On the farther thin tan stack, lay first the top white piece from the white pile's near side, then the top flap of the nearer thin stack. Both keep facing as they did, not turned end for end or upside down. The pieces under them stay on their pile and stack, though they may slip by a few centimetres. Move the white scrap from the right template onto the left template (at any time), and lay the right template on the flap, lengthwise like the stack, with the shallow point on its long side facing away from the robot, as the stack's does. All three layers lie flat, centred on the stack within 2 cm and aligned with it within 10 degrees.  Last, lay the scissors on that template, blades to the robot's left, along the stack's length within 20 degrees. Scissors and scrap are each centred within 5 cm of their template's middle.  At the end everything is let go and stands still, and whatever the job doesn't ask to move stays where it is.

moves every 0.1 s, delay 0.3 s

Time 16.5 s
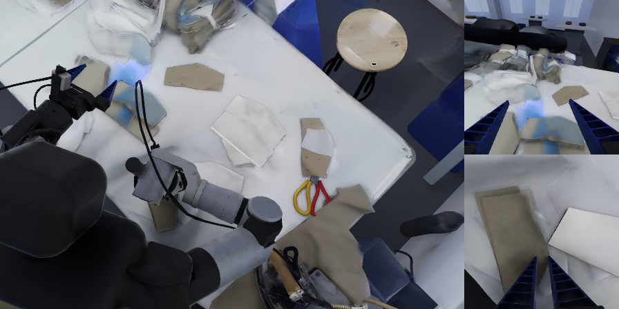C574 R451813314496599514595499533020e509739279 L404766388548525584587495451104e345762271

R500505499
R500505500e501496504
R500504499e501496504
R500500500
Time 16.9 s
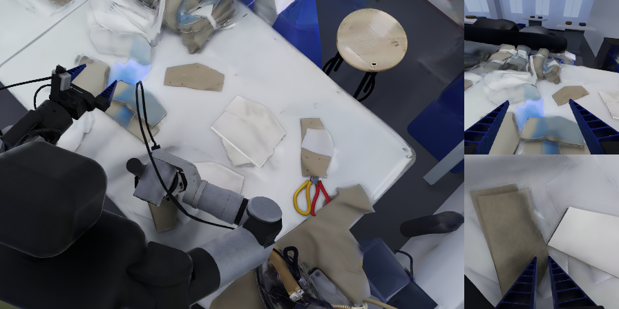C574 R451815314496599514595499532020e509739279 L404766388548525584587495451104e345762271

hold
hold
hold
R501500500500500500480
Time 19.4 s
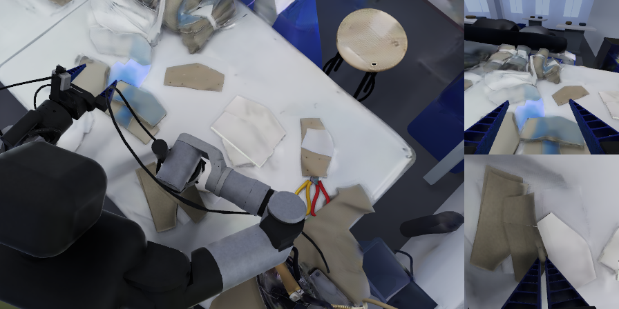C574 R466803321489599510562500578009e521721279 L404766388548525584587495451104e345762271

R521500514501478499492
R515502512501482500492
R511512517500491500492
R511520524
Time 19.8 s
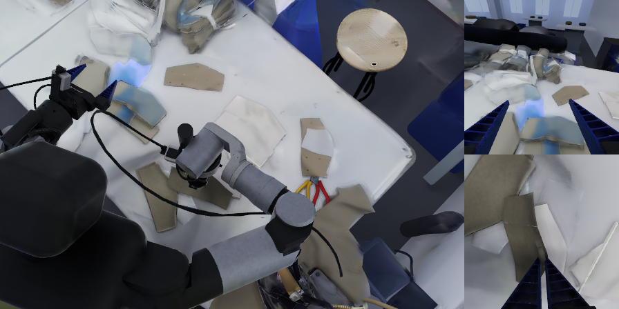C574 R476803326487599505527499596009e524717279 L404766388548525584587495451104e345762271

R504523520
R504521513
R501513505
R500504502e498507499
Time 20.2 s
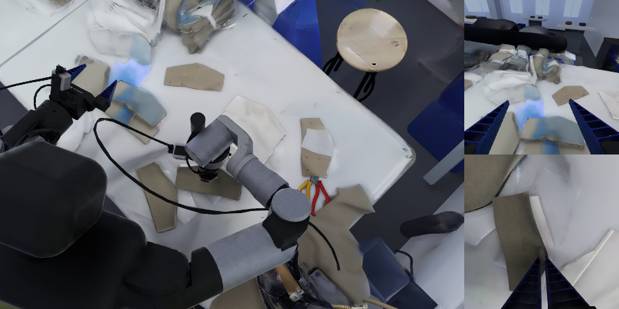C574 R479810333486599503519499598009e522718281 L404766388548525584587495451104e345762271

R499500502
R499499502
R499499502
R499499501
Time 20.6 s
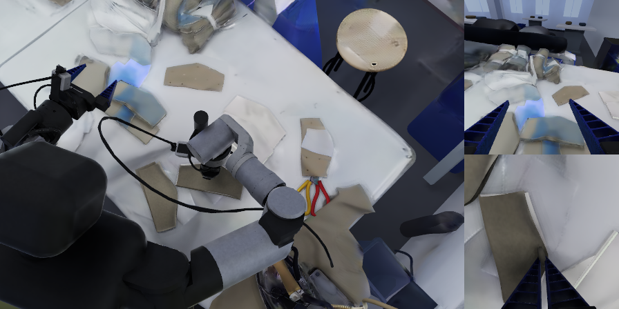C574 R480814334486599503519499598009e520721282 L404766388548525584587495451104e345762271

hold
hold
hold
hold
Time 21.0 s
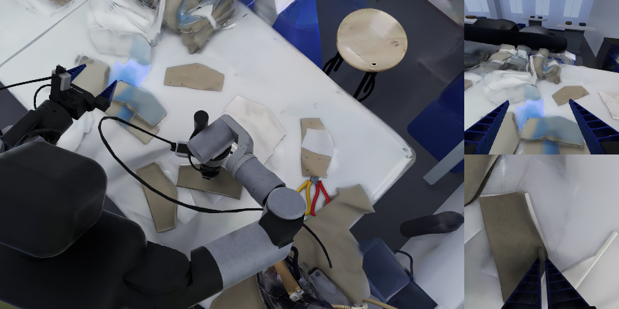C574 R479814334486599503519499598009e520721281 L404766388548525584587495451104e345762271

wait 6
R500500500500500500514
R500500500500500500512
R502487500500500500510
R505474500
R517472503501507501508
R527478503501514501507
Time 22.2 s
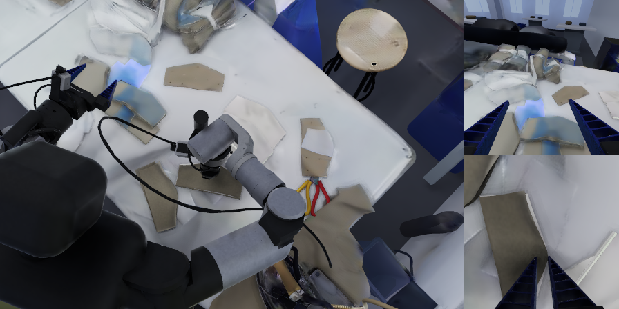C574 R479812334486599503519500598020e521720281 L404766388548525584587495451104e345762271

R542489502501523501517
R549497501502528501513
R555501500501530501520
R554501500501530502514
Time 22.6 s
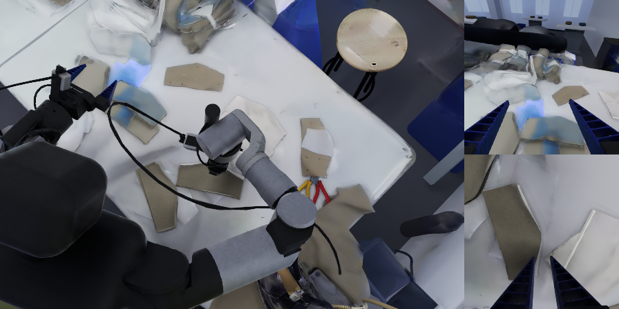C574 R490803335486599507537499593032e526714276 L404766388548525584587495451104e345762271

R555501501501530501520
R555501501501530501514
R555500502502530501520e503502487
R557500501502530501514e502504490
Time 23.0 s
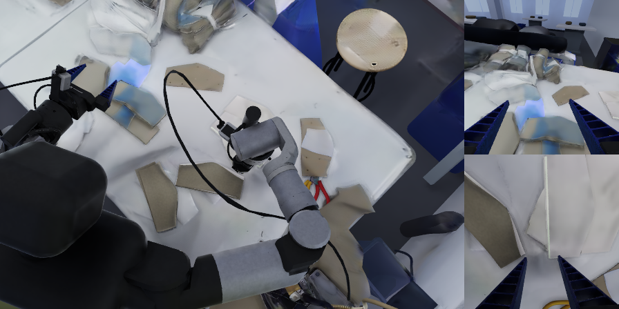C574 R512803336489598514573498569057e530712268 L404766388548525584587495451104e345762271

R556501500501530501520
R556500500501531501513
R550502501502528501517
R544503502502526501511
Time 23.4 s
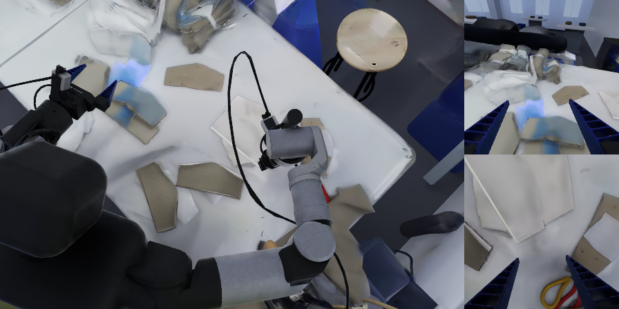C574 R534803336495598520595498532082e531712265 L404766388548525584587495451104e345762271

R533510502501518501510
R525514502501511501505
R516519501501505501500
R513520501
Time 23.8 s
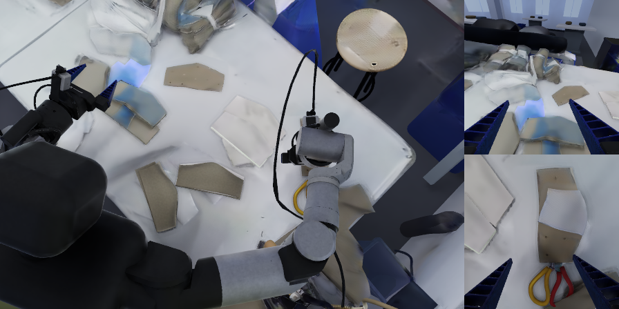C574 R552805337502597522600499498100e530714267 L404766388548525584587495451104e345762271

R506512501
R502503501
R501499502
hold
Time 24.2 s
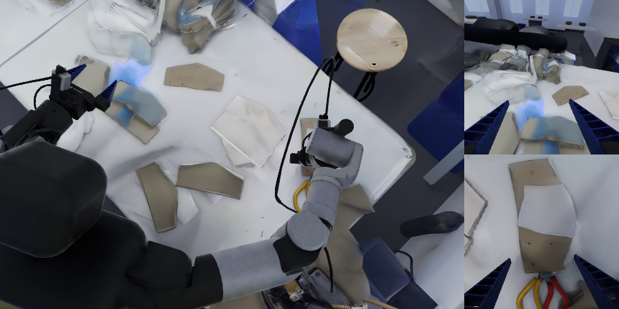C574 R557812336502597522600500494102e527718271 L404766388548525584587495451104e345762271

hold
hold
hold
hold
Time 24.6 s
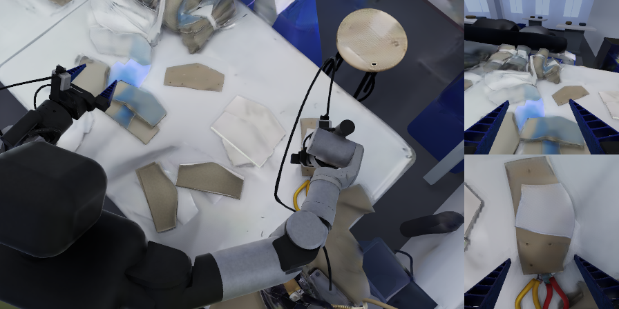C574 R558812337502597523600500493102e527718271 L404766388548525584587495451104e345762271

hold
R500502499
R500504497499501500500
R500506496
R500505496
R501506497
R501507497
R501508497
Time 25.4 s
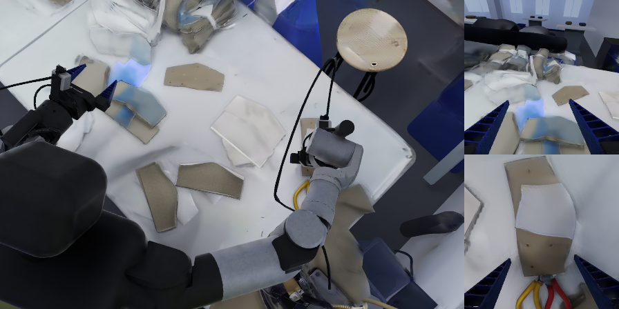C574 R557813337502597523600500492102e526719272 L404766388548525584587495451104e345762271

R501507497
R501506497
R501505497
R501505497
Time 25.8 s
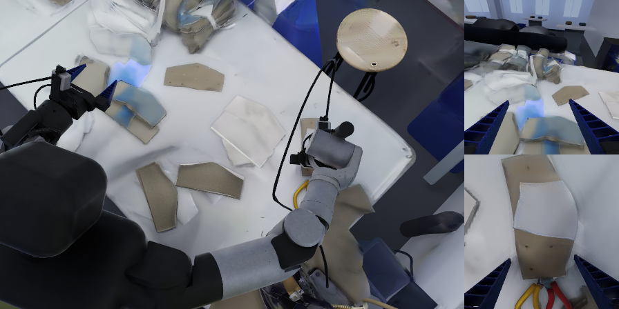C574 R557815337502597523600500492102e525720272 L404766388548525584587495451104e345762271

R500506498
R500506498
R501506498
R500500500
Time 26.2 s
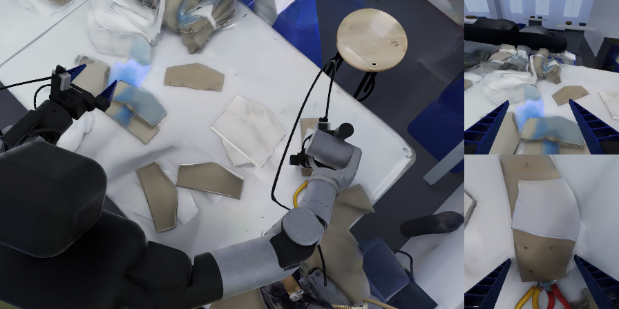C574 R557817337502597523600500492102e525721273 L404766388548525584587495451104e345762271

R500500500500500500500
hold
hold
R501500498500500500460
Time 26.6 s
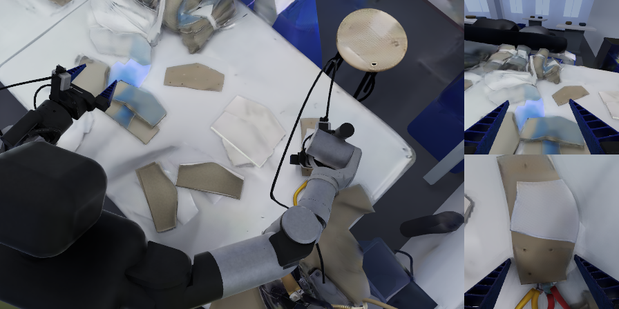C574 R558817337502597523600500492103e524721274 L404766388548525584587495451104e345762271

R501500498500500500460
R501500499500500500460
R500500499500500500460
R500500499500500500460
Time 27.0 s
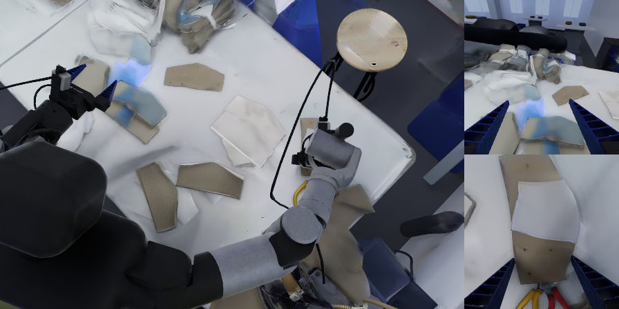C574 R558817337502597523600500493085e524721274 L404766388548525584587495451104e345762271

R500500500500500500460
hold
hold
hold
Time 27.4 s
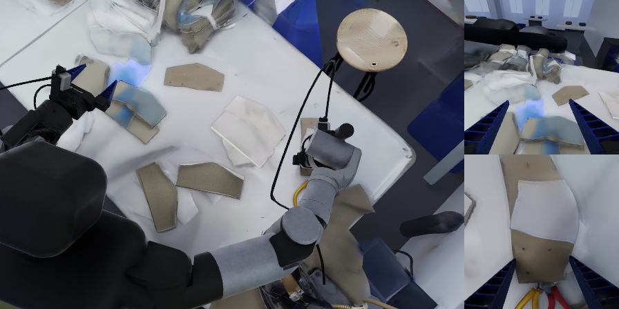C574 R558817337502597523600500493085e525721273 L404766388548525584587495451104e345762271

hold
R500487500
R500474500
R492468498500496500490
R481470498500491500490
R465483493500480500490
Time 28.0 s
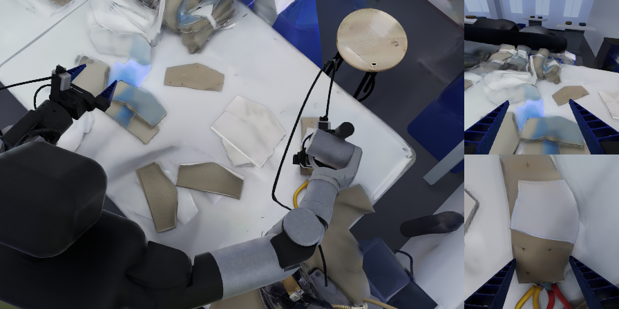C574 R558812337502597523600500492085e527718271 L404766388548525584587495451104e345762271

R454494490500473500490
R447500487499470501490
R447500487500470500490
R448501487500470500490
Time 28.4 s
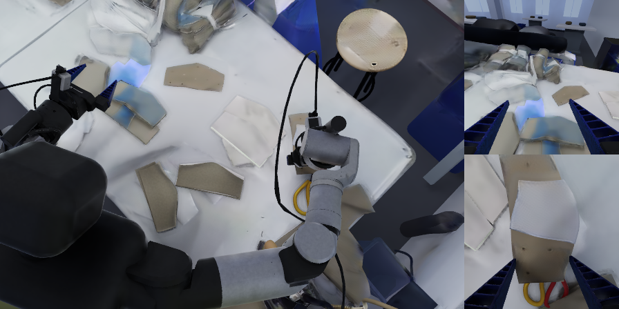C574 R546804335496597523599500517085e531712263 L404766388548525584587495451104e345762271

R447501487499470500490
R448501487499471500490
R448501486500470500490e499507498
R448500486500470500490e498509500
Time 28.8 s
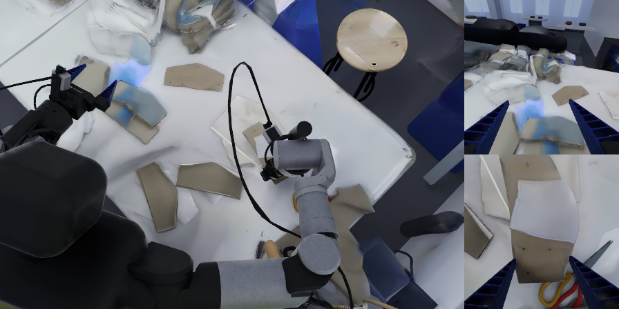C574 R524804330487597519582500557085e533711258 L404766388548525584587495451104e345762271

R446500488500471501490
R454501490500474500490
R462503491500477500490
R473510494500485500490
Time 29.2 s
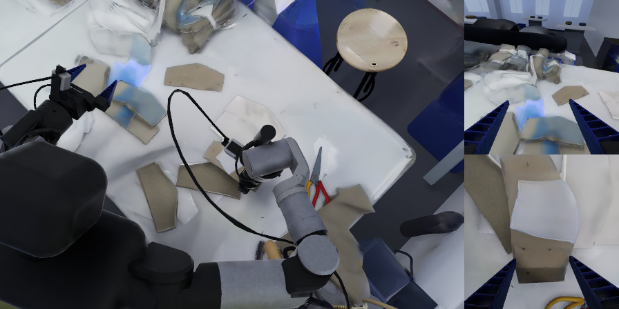C574 R503804325480597512551500586085e532713259 L404766388548525584587495451104e345762271

R481517495499492500490
R489521496499497500490
R494523498
R498515498
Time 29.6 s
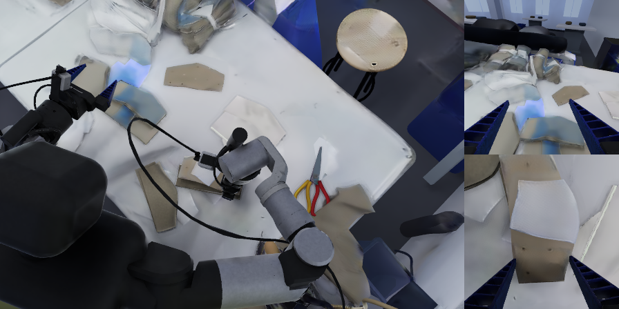C574 R491807322478597507529500596085e530717261 L404766388548525584587495451104e345762271

R499506498
hold
hold
hold
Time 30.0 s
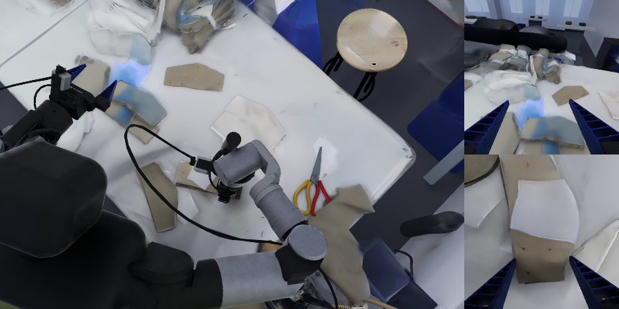C574 R490813322478597507529500596085e529721263 L404766388548525584587495451104e345762271

hold
R500500500500500500514 L502499497497501502500
R500499500500500500514 L504498494494501504500
R502488500500500500512 L508492489488502509500
R503477500 L513490483483503513500e495502559
R512472503500505500500 L516482480481505515500e498495585
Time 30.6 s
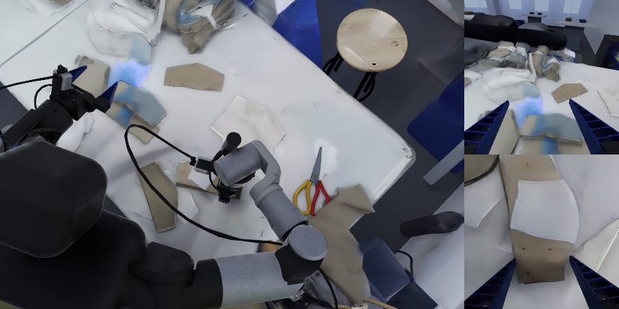C574 R490813322478597507529500596096e529720262 L405766387548531582587496451104e346763277

R519474504500509499500 L518483478479506517500
R531484505499518498491 L519483477478506517495e508461612
R537493505498525499491 L519485477477506518495e475414629
R543499504498528499488 L512489483480505521500
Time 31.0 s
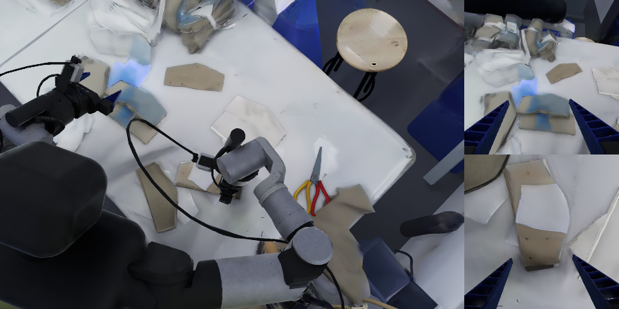C574 R494804321479597507536501593097e531715261 L410764378542563566585498448104e345756303

R543499505498527498493 L510494483478504522500e507399577
R543499505498527498490 L512494486479504520500e530423547
R543499504498528498493 L515497485478504518500
R544499504497528498489 L522503479485502512495
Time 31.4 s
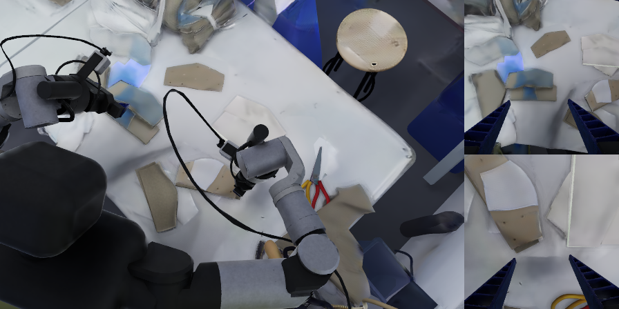C574 R510803324484598511567502574083e532712258 L417761367526590535580500441099e346730340

R543499504497527499493 L528507473493501506495
R543499506498527499490 L536522465503501498495e524502500
R543499505498528498493e497507507 L543533464511500491500e519511497
R541499505498528498489 L543542461514502490500
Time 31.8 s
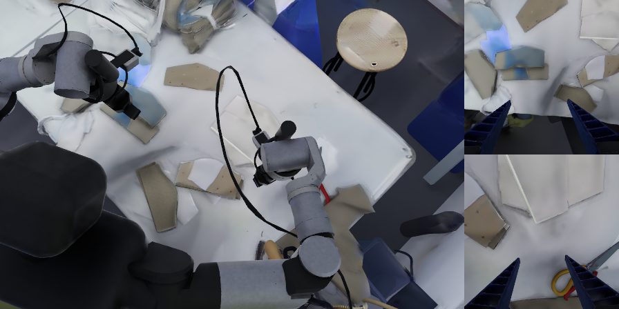C574 R528803325492599512591503542070e532712258 L426762358511599513578500438095e360714350

R541499505498527499493 L542546462513502490500
R536502504498524499491 L541548462512501490495
R529505505499522499494 L541548463512501490495e537525481
R523514503499514499500 L541548463513501491495e540524476
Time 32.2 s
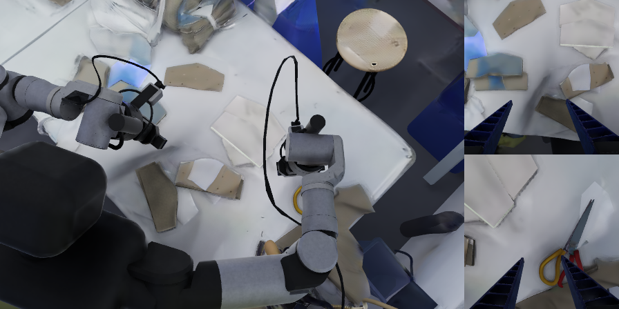C574 R545803326499599511600501503058e531714263 L445777345524592532579500439093e371721347

R521520503500507500500 L539548467514500491500
R514521502 L531547471510500494500
R509519501 L523545478506500497500
R503510501 L515534489503499498500
